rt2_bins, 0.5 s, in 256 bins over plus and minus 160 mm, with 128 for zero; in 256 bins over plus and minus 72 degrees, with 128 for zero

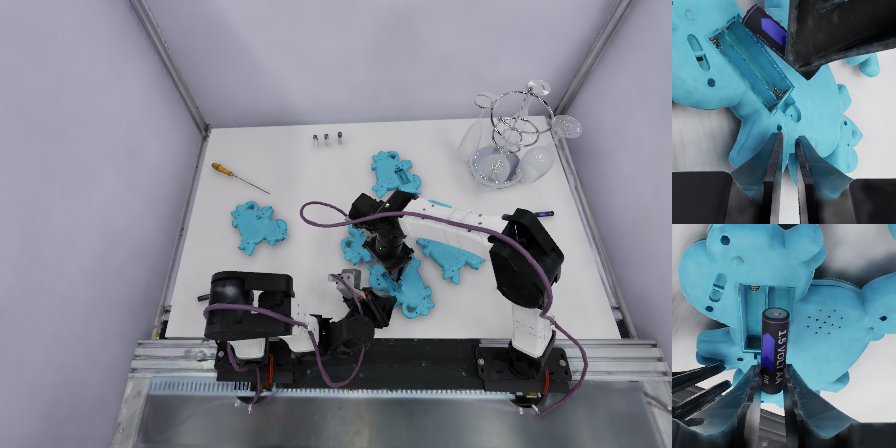R 193 -23 67, 0 3 -100, 63 -78 -3, 13. L 136 -10 46, 81 -52 -29, -21 -71 67, 8. Camera -152 50 934, 48 8 -87, 4 -100 -6

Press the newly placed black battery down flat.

0 128 127 126 128 128 128 255 128 128 128 128 128 128 229
